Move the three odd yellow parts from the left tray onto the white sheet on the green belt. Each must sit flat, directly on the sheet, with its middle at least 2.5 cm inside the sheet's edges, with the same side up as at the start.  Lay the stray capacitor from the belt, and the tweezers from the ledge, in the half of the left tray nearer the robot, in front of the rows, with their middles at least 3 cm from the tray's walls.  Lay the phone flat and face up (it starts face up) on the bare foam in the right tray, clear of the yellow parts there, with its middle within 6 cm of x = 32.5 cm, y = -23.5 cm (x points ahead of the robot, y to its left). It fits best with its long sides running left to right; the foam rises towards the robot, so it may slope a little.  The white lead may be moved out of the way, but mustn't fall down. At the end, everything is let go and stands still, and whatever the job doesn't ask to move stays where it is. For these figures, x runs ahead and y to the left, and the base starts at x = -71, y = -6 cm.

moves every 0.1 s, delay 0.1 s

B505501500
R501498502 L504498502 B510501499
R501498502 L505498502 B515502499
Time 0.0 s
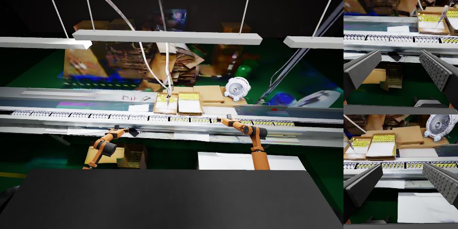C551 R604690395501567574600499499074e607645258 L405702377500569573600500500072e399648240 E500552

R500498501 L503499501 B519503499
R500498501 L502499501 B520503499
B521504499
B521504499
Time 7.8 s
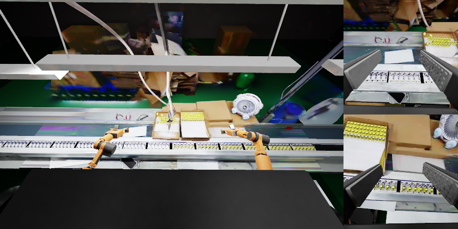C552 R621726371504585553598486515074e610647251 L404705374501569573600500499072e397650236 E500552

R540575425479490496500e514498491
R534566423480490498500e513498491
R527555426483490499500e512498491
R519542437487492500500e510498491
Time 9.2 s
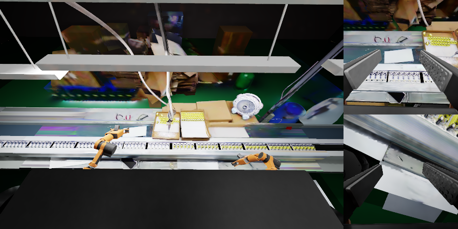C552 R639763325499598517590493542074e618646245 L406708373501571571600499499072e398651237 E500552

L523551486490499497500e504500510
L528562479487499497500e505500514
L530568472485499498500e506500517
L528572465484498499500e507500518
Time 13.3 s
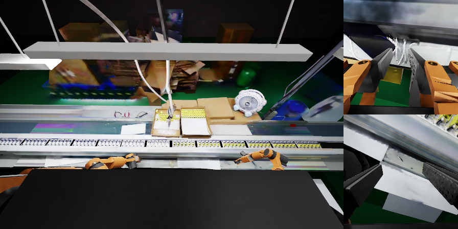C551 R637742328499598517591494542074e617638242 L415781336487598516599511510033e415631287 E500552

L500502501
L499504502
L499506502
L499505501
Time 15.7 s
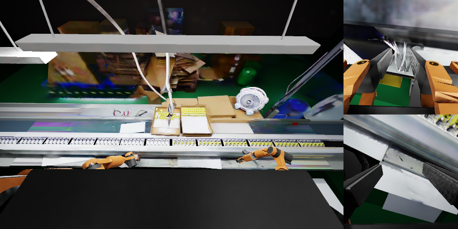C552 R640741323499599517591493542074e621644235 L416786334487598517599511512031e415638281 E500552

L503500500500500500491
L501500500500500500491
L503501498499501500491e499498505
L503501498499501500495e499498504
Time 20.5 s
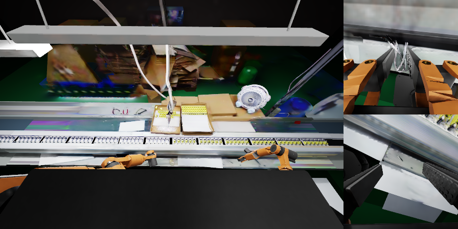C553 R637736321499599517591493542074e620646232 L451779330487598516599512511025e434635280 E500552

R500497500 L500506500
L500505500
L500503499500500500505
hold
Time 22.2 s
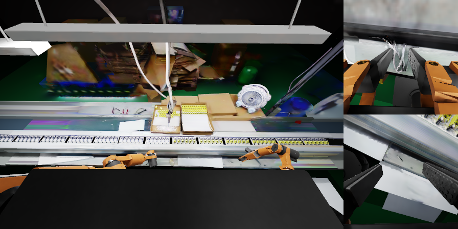C552 R641736325499599517591493542074e624648235 L457780335487598517599511511034e437638283 E500552

L503495498e487515482
L503492497e485516478
L501489495e483517475
L498489493e483516476
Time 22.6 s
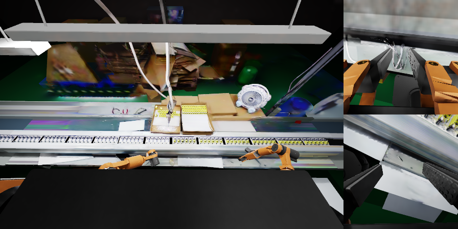C552 R641736325499599517591493542074e624648235 L458776335487598517599511511034e432643276 E500552

L498491492e486512481
L498494494e492507488
L499498497e497503495
hold
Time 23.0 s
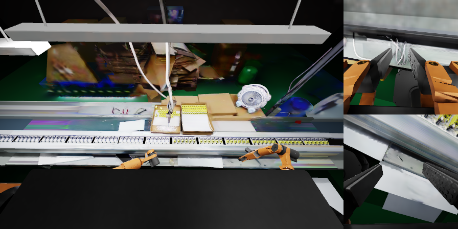C552 R641736325499599517591493542074e624648235 L457773333487598517599511511034e428647270 E500552

hold
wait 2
R500501500500500500495 L491494500502507504495
R500501500500500500495 L481488502504513507495
R500500500500500500495 L476487500505515508495
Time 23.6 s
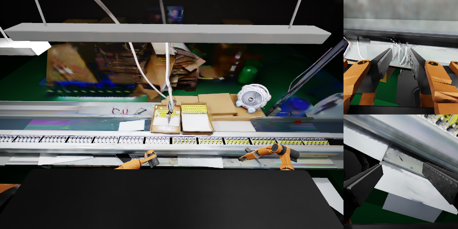C552 R641736325499599517591493542070e624648235 L453771334484596521599516502030e424649267 E500552

R500500500500500500495 L477486501505515508495
R500501500500500500495 L477487500505515509495e470507489
R500501500500500500495 L477487501505515509495e470505490
R500500500500500500495 L476490501505515509495
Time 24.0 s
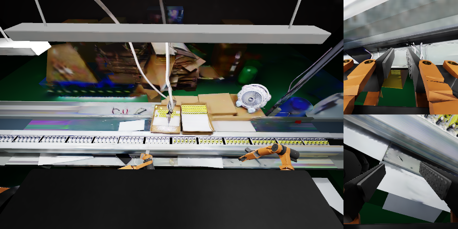C552 R641736325499599517591493542063e624648235 L443764335478592533594529482024e412652260 E500552

R500500500500500500495 L476493502505515508495
R500501500500500500495 L476498502505515508495
R500500500500500500495 L475501502505515508495e483503483
R500500500500500500495 L476505501504515509495e486503481
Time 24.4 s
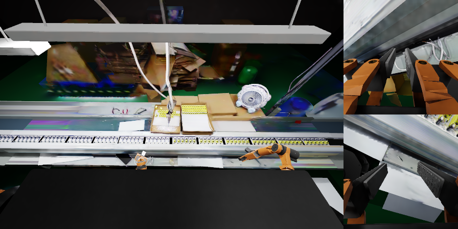C552 R641736325499599517591493542057e624648235 L433762337476586545583542464018e402653256 E500552

R500501500500500500495 L476508500505514508495
R500501500500500500495 L476509502505515508495
R500500500500500500495 L475509502505516509495
R500500500500500500495 L476509503505516509495e486500489
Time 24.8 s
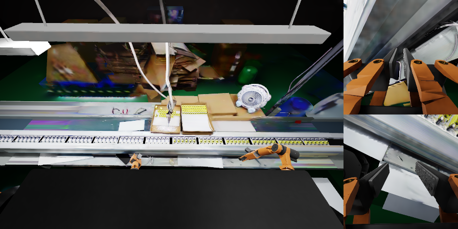C552 R641736325499599517591493542050e624648235 L423765338477579557567555451010e395653251 E500552

R500500500500500500495 L475509502505515509495e488500487
R500500500500500500495 L476509500505515508495
R500501500500500500495 L476509502505516508500
R500501500500500500495 L474509502504516509500
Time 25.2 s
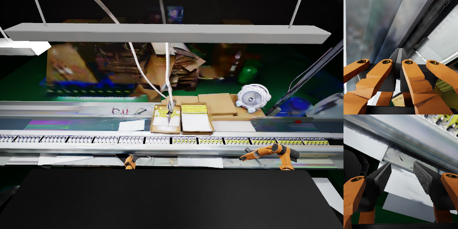C552 R641736325499599517591493542043e624648235 L413770338482572567548566442000e389652250 E500552

R500500500500500500495 L477508502504515509500e491498500
R500500500500500500495 L476508503505515509500e494498502
R500501500500500500495 L477509502505515508500
R500500500500500500495 L487505501503510505500
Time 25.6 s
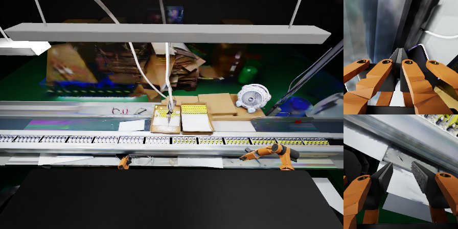C552 R641736325499599517591493542036e624648235 L403773339489565575526575439000e385651252 E500552

R500500500500500500495 L489503503503509505500
R500501500500500500495 L486505502503509505500e505500509
R500500500500500500495 L488504502503509505500e508500509
R500500500500500500495 L493503501502505503500
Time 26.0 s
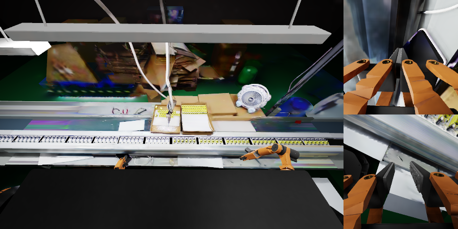C552 R641736325499599517591493542029e624648235 L396775339494561579513579440000e386650257 E500552

R500500500500500500495 L496502502501505503500
R500500500500500500495 L494503501501505503500
R500501500500500500495 L495502501502505502500
L494501502502504502500
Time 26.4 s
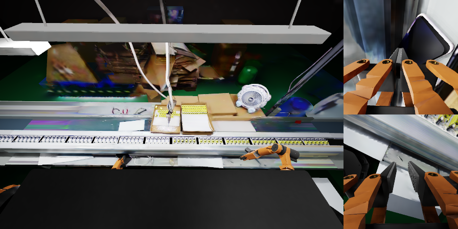C552 R641736325499599517591493542022e624649235 L393776339497560580506580441000e390650261 E500552

L498501503501504502500
L497502502501504502500
L496503501501503502500
L495502501501503502500
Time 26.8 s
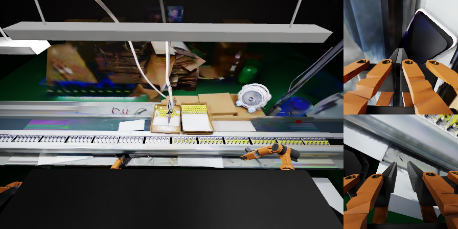C552 R638729325499599517590493542021e622643236 L390770339499558581502581442000e392644264 E500552

L497501500
hold
Le496503497
Le496503497
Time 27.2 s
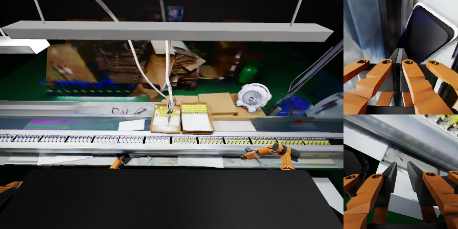C552 R638729325499599517590493542021e622643236 L390769340501558582499582442000e392644265 E500552

hold
hold
Le495502497
Le495502497
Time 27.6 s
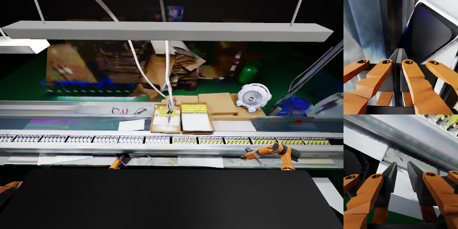C552 R638728325499599517590493542021e622643236 L389769340500558582499582442000e392644265 E500552

Le495502497
Le495502497
Le495502497
Le495502497
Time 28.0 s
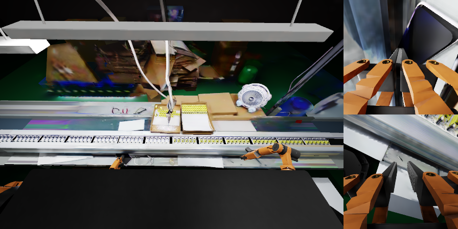C552 R638728325499599517590493542021e622643236 L389769340500558582499582442000e392644265 E500552

L500502501
L500504502
L499505503
L500504502e506505503
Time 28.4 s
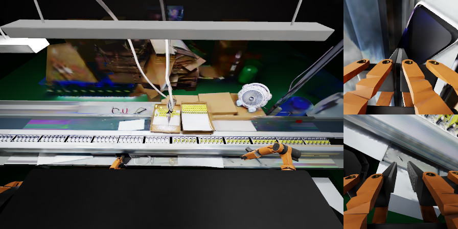C552 R638728325499599517590493542021e622643236 L389769340500558582499582442000e393644265 E500552

L500504501
L500504502
L500505501e498505499
L501504500
